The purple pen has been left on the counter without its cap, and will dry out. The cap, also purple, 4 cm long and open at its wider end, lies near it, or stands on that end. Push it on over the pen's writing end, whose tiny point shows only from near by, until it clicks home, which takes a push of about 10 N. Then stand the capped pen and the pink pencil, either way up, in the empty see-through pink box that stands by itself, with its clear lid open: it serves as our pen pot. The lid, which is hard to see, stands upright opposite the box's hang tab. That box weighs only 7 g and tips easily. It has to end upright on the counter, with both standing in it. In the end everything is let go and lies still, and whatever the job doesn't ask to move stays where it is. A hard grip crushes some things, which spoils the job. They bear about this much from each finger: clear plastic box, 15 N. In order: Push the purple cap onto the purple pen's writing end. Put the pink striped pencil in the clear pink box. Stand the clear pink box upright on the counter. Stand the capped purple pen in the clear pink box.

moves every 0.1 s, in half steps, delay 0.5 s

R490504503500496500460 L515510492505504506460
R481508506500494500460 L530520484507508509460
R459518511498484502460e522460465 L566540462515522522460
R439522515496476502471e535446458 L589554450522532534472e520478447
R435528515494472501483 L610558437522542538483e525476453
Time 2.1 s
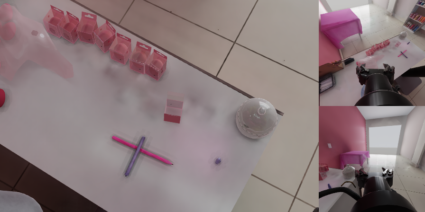C572 R602741283526523594596500474088e533755145 L393710368546585527551500414089e363643256

R435524515496470500492 L607562435519544540492
R439522513494468499500e554458482 L608560437515548541500
R441522513494466497500e565454485 L604558438513550541500
R441520513494466497500 L600556440511552541500
R443520513492466497500 L600556438507554542500
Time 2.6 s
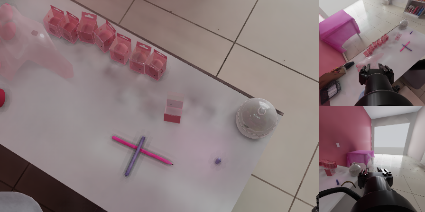C572 R590744286511524596599500489032e538748140 L408719361532589533531523408032e365641250

R443518513491466495500 L598558441501558540500
R445516514491466493500 L598558443498560538500
R445520514491466493500 L594556445494562535500e575446610
R445520514491466493500 L592556443490564533500e597444612
R447524514489468493500 L585554448487566532500
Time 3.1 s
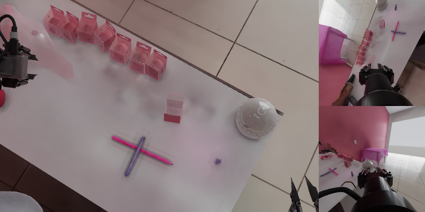C572 R575749290482529594598498520031e552740138 L433732348513593535479537409031e372634254

R447522514487468493500 L587554450485568530500
R451524514487472493500 L583554454483570524500
R457524513489474493500 L581554455478572521500
R463526512489478495500e568446551 L576552457476570517500
R469526514490480497500e556460552 L576550461475572513500
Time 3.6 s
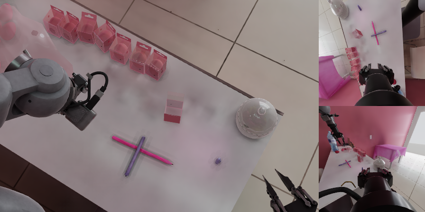C572 R560754293457539582587495548031e572731145 L456746335501597526426518435031e389623279

R471530513490484497500 L570552464475574507500
R474530515492484497500 L566554464472574503500
R478528517494488499500 L549550472476560499500
R484528518496494498500 L538544484479548496500
R489522511 L521530490488526497500
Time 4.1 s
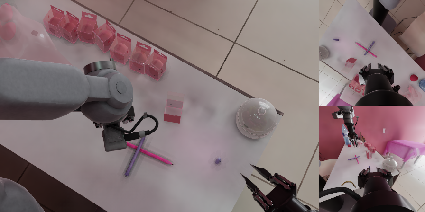C572 R549760296442548566574497567031e588722157 L477759323496600508400496493031e413622302

R493512505 L512522497496506500500
R498506502 L504510500
L502504500
hold
hold
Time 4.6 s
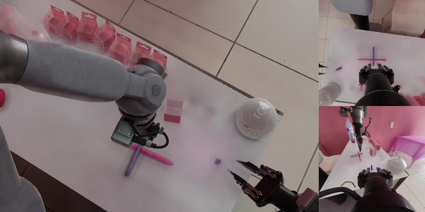C572 R544767300438553558568500573031e592727166 L488770317496600492409500542031e426629316

R493510507 L500510500500500498493
R485516512500502502500 L500520502500500498493
R477522513 L496526500500500500495
R478524515 L496526500
R478524515 L496520498
R482522516 L496514498
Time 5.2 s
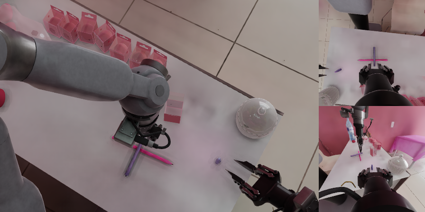C572 R543768300438553558568499573031e592729167 L489771317496600492409500542029e428631319

R487518514 L498510500
R491512509 L498508500
R496506504502500500470e504494504 L498506500500500500476
R496504502500500500470e506490501 L500504500500500500476
R500502500500500500480 L500502500500500500486
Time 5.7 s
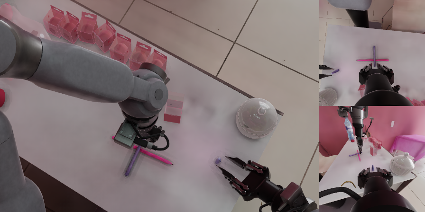C572 R538774304438552558568500573031e590735170 L488776317497600492409500542024e429634321

R500502500500500500489 L498502500500500500493
R502502498500500500489 L498500500500500500493
R502500498500500500489 L500500500500500500493
R500480502498502502490 L498482500500496500493
R500458504496504502490 L498462502500492500493
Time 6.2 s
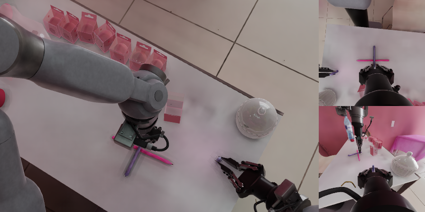C572 R536775306438552559568500573013e590736172 L488777317496600492409500542008e430634322

R500420520490518519490e509490507 L499438510498460498493
R498396534484532536490e505500509 L498424518497430494493
R498412536484532536490 L497430530495416494493
R494430533487526532490 L497440528491416493493
R494442533487524532490e528462513 L499450528485416492493
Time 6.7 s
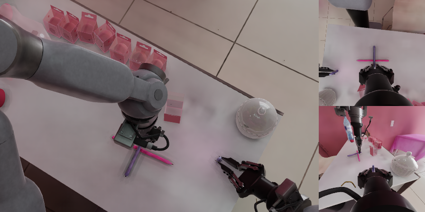C572 R536772306438552559570502572013e591736173 L488774317496600491408500539008e427632319

R497448530485522530490e534452514 L499454528481416492493
R496450533484524534490 L499458530473418493493
R492448537484524538490 L501460530469420491493
R486448540485524544490 L506464532463422492493
R487446542485526546490 L507466529457426493493
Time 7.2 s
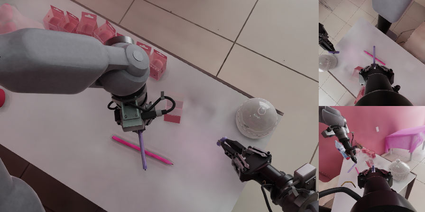C572 R535752315440541569580536548013e592736176 L487759321510598484405504469008e413628311

R481444546482528554490e504512534 L512468531449430496493e480526518
R475442549481528561490e507508540 L515470528443432496493e491528525
R470464540482522552490 L519478528450448500493
R461474531487516546490 L520482520458462499493
R468488516493508525490 L522488514478480499493
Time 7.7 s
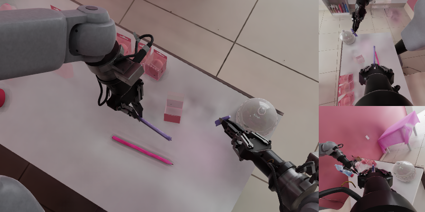C572 R534739324444531577568570522013e595735182 L488749327532589469449488415008e401632310

R472498505497502508490 L517492508494494501493
R486500502 L512494503
R492498499 L506496501
hold
hold
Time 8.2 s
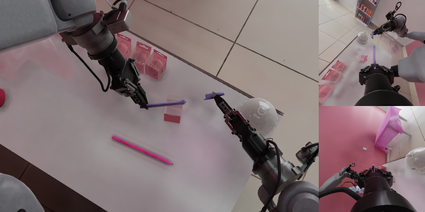C572 R527730334448519583535594500013e593741189 L493744332550573453486453413008e400637315

hold
R496500498 L504496500
R494502497 L506494501
R490504497 L508494503
R488504499 L510496501
R488504499 L510498501
R492504499 L508498501
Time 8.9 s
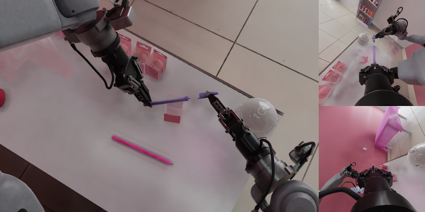C572 R525730334448519583535594500013e593742190 L494743332549573453486453413008e401637316

R492502499 L508498501
R490502499 L510496501
R488504499 L510496501
R488504497 L508496499
R490504497 L508498499
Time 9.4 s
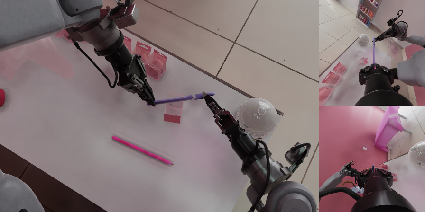C572 R523731334448519583534594500013e592743190 L496742332549573453486453413008e402637316

R488504497 L510496499
R486504498 L512494499e514490498
R481504496 L514492498e516490496
R479504494 L514490498
R477504493 L514490498
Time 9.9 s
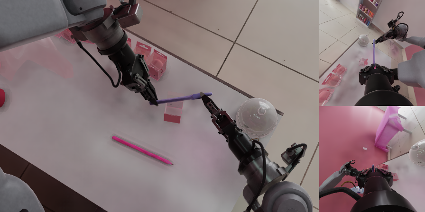C572 R522731334449519584535594500013e592744191 L498742333549574453486453413008e404636317

R475506491 L516488498
R473506491 L520486496
R471504489500494502490 L522484496
R500500500500500500490 L500500500500500500493
L500500500
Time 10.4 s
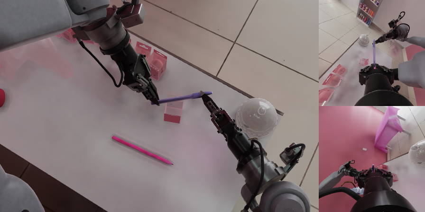C572 R522732335450519585535594500013e591745191 L498742333548574453487453412008e406635317

hold
hold
R500498500 L500498500
R502498500 L498500500
hold
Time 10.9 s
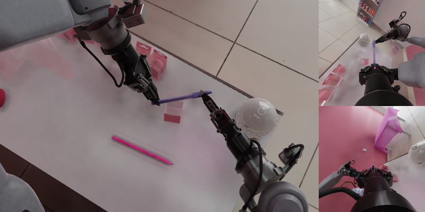C572 R522732335451519585535594500013e591745191 L498743333547575453488453413008e407635317

hold
hold
hold
R504500500
R504500500 L496500500
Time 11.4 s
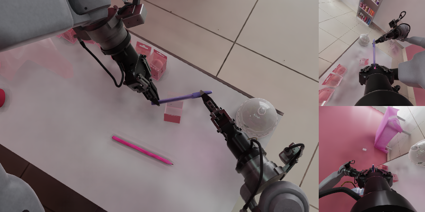C572 R522732335451519585535594500013e591745192 L498743333547575453487453413008e407635317

hold
hold
hold
hold
hold
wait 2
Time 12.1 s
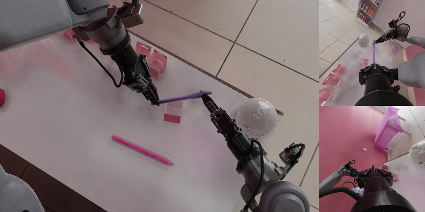C572 R522732335450519585535594500013e591745191 L498742333548574453487453413010e407635317

hold
L500502500500500502523
L502500500500500502523
L502498502500500500519
R496498500 L502494502500500498505
R496498500 L495484507
R496498500 L489476511e501488488
R488494497509494495490 L470470518504500498500e483486476
R481490494519490488490 L450470520510502497500
R470486487535480474490 L446496502517504490500
R462478484548472462490 L452524481524508485500
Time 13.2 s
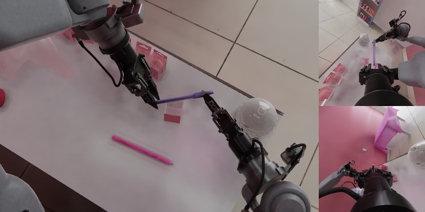C572 R523732335451519585535594500013e591745191 L497742333547575453488453413030e405635315

R462482484551470454490 L461546460522510483500
R464478486551472450490 L471550455520510482500
R464474486550472444490e532464533 L476556452516512480500
R462474486549470438490e539450544 L480558452514512478500
R466476486544468431490 L483560454511512477500
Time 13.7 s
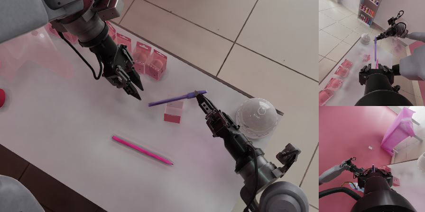C572 R516727332440506580553578534013e592743192 L484742336550578463481468407030e394636309

R468478487540466429490 L485560455509512475500
R471480491534462428490 L487562459507512475500
R471488493526458427490 L490562461507510475500
R480496498517462440490e527404598 L492554469503508477500
R488506503509466453490e517408583 L495544474500506482500
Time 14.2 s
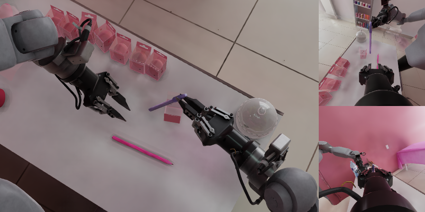C572 R507722328423514563564519574013e598734203 L478757326561573469467488407030e378646304

R497518506503482473490 L497528490501502490500
R499514510501496492490 L500516496
R502516502 L502504502
R500506502e504492496
Re504492496 L504498502
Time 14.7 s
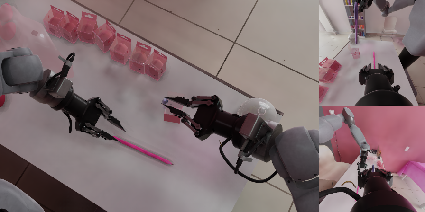C572 R501722326421545542535478591013e604720220 L475770319570563467458500409030e370657305

hold
L502498502
hold
hold
hold
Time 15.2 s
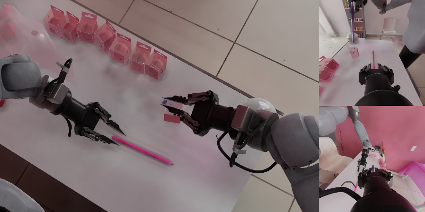C572 R501724327422548540533476591013e604715224 L475773319571562467458500409030e369661306

hold
R502514502 L502510500500500500491
R504530504500498502490 L504522498500500500491
R505560509 L504528498500498500494
R508578513 L504526500
R506584515 L502520500
R504580516 L500514502
R501566512 L500510502
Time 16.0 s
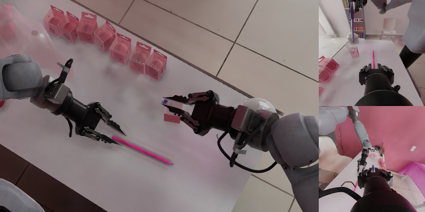C572 R502727328421547540532475591013e604716223 L476775318571562467458501409022e368664307

R501552510 L500508502
R501534508 L500506502500500500479
R500524504 L498504502500500502479
R498512502500498500515 L496504500500500502487
R496506500500498500515 L498502500500500502494
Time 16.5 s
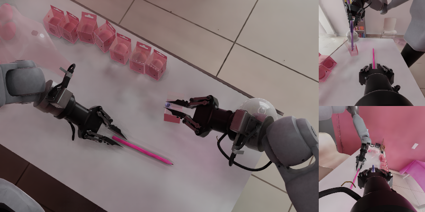C572 R503745332421547540532476592013e603721222 L476779318572562468458501409022e367669308

R498504500500500500513 L498502500500500502493
R498502498 L498502500500500500493
R500502496 L498478500
R500500496 L500456500
R511494491 L512414501518508498493
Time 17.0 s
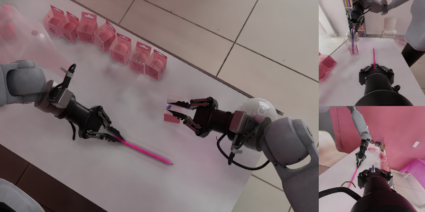C572 R504749333421547540532476592023e602723222 L476779318572562468458501409008e367669308

R522486485 L520386498534516494493
R549470472 L530382499555526490493e511400420
R568458460 L534396498569532490493e496430408
R583454452 L538406494573538490493
R585454448500498500500e510478430 L540414493574542492493
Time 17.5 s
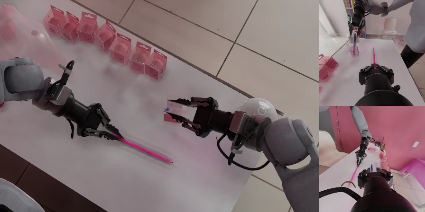C572 R505749332421547540532477592026e603722219 L477768319571564470456507411008e369658302

R579460451e505482437 L542424495574546496493
R572464460 L542428495574548500493
R547478472 L542432497573550502493
R528486485 L542436497573552504493e478522486
R509494493 L542442497571556506493e480526504
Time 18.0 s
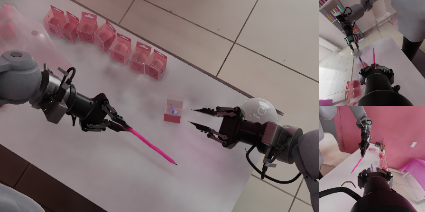C572 R522740322421547539531477592026e606717208 L484746320569571488437552443008e370642287

R504496498 L544444495569558506493
L542450495567560508493
L542456493566560511493
L540462495564560513493
L540466495562562515493
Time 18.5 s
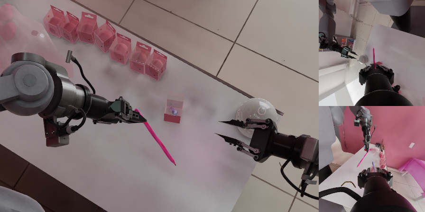C572 R533735315421547539532477592026e607713199 L493731320565576506425563517008e367642280

L538470498560562515493
L536474500556560516493
L532484500550558514493e535466510
L528490503548556515493e538456496
L517500506540542514493
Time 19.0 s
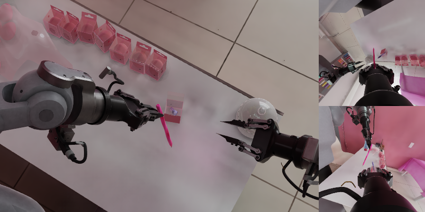C572 R533735315421547539532477592026e607713198 L503720320563576518453519586008e370642287

L513506505529532509493
L508510503513518505493e523472487
L504512502e524464477
L497506506
hold
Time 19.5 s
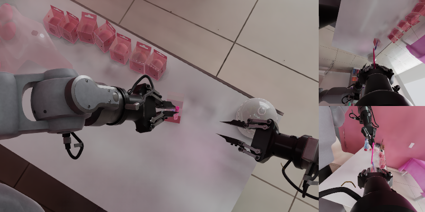C572 R533735315421547539531477592026e607713198 L509718321563575521495477597008e376637290

hold
hold
hold
hold
hold
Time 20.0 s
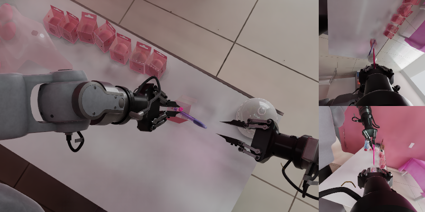C572 R533735315421547539531477592026e607713198 L510720321563575520503472596008e380633289

hold
hold
R500506504513500494535 L480500504
R499512508525500491535 L461500510
R495522513548500478526 L433500516e438540447
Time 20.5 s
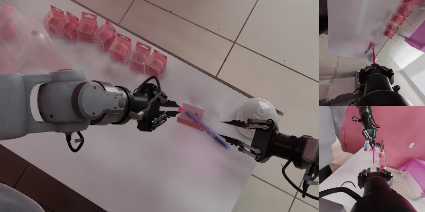C572 R533735315421547539531477592026e607713198 L510720321563575520503472596008e379633288

R492526517569498466508 L416500520e433544421
R485524510568494460500 L416498522
R485522506562494459500 L426496519
R487518508555492455500e491514471 L435496515e475514422
R487520506549492454500e490518481 L443496514e491496422
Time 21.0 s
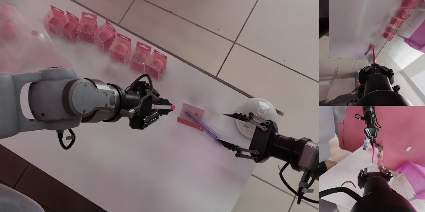C572 R533736319425545549529455585060e606713194 L503720323562576520504472596008e373638284

R487512512545488451500 L456498517
R487514508540486447500 L475498511
R487512512540482441500 L491498505
R485518510535476438500 L496500504
R487514514529468434500 L500500502
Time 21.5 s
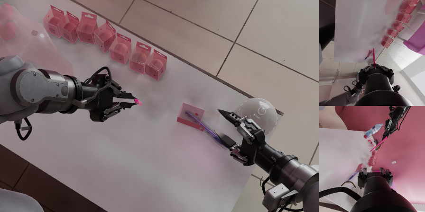C572 R532741323441539571491410542061e604715185 L483720327563575520504472596008e362645267

R490516515524466431500
R494514517520460431500e505516562
R493518513515454434500
R500514516510456443500
R498514514505458451500
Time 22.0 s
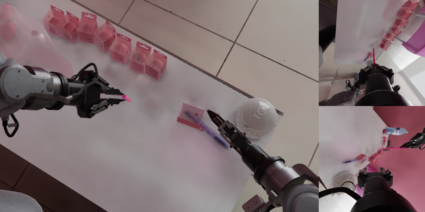C572 R530745327449547572436423505061e604717191 L481720328563575520503472596008e362645262

R498514514503460457500e528362567
R507516511501460458500
R507518509497458460500
R505520509496454462500e487368578
R509520511496450462500
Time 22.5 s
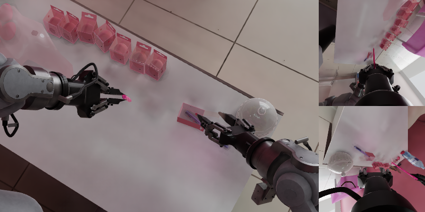C572 R527748329452564560412463469061e606713206 L481720328563575520503472596008e362645262

R509524511494448462500
R504528514490444465500e451410598
R502532514488440467500e434400606
R508534515491456475500
R508540513492470483500
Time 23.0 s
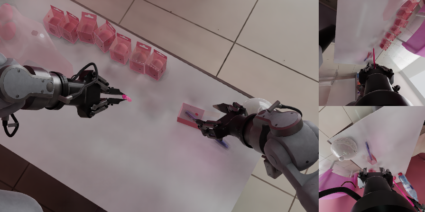C572 R526752331456580540426492434061e605682225 L481720328563575520503472596008e362645262

R503536508495486493500e468478540
R499526508e478480523
R506514503
R502506500
hold
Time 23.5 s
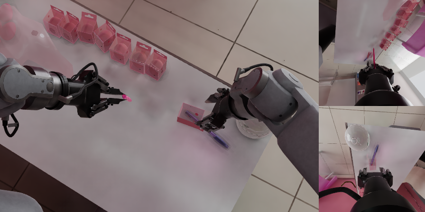C572 R524761332464592514461499408061e595666245 L481720328563575520503472596008e362645262

hold
R494514501500500498495
R488526499500500498495
R481538496500500498495
R482542498e485498524
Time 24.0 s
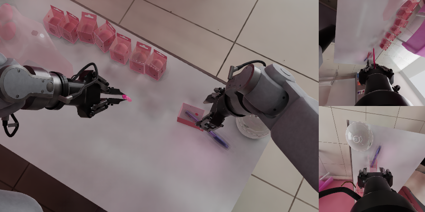C572 R524764334465593514462500407061e591663250 L481720328563575520503472596008e362645262

R482540500e479494527
R490536501
R494526505
R494522501
R496512502e487492512
R498508500e487486510
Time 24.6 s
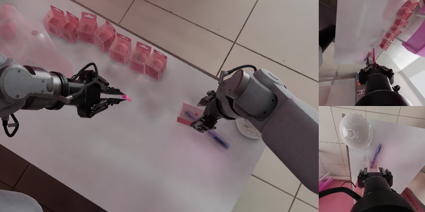C572 R520772334466593514462500407056e589664253 L481720328563575520503472596008e362645262

R504504502500500498495
R504502502500500500495
R502502502500500500495
R502502500500500500495
R502502500500500500495
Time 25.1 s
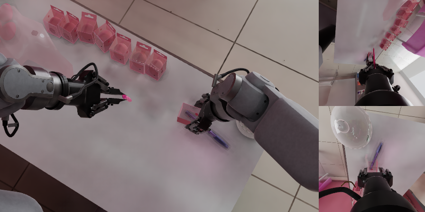C572 R518776334466593514462500407055e587664256 L481720328563575520503472596008e362645262

R502502500500500500495
R502500500500500500495
R500500500500500500495
R500500500500500500495
hold
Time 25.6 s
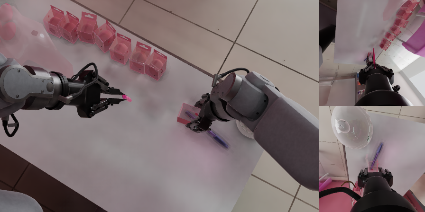C572 R518776334466593514462500407048e586664256 L481720328563575520503472596008e362645262

hold
hold
hold
hold
hold
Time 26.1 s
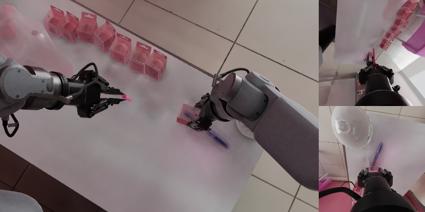C572 R518776334466593514462500407042e587664255 L481720328563575520503472596008e362645262

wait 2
R500494500503500508500
R500486500506500515500
R500482498508500521500
R492482499509500525500
R482488500506500521500
R472492505506500515500
R459492511503500508500
R457496511
R453498511
